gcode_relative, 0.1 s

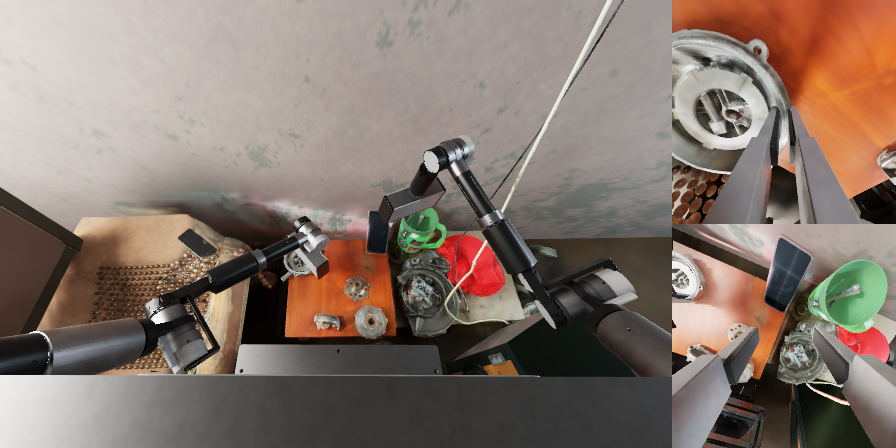R 602 -181 252, 13 5 -99, 39 -92 0, 46. L 541 93 38, 1 -1 -100, -77 -64 0, 5. Base. Camera 146 0 978, 52 1 -85, 0 -100 -1

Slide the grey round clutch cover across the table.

T1 G91 G1 X0.0 Y0.0 Z0.0 A0.0 B0.0 C0.0 S46.4
T2 G91 G1 X1.1 Y-0.6 Z0.0 A0.5 B0.0 C1.6 S0.0
